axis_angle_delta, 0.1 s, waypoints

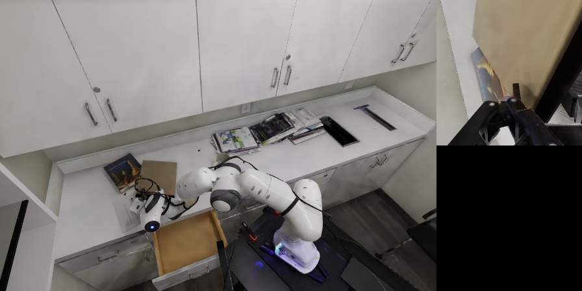R 746 403 42, 87 -23 -44, -40 21 -89, 49. Camera -100 558 1185, 53 -47 -71, -67 -75 0

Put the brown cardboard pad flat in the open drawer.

position: 0.0 0.0 0.6; rotation: -0.40 -0.56 0.72 0.2; gripper: 4.3
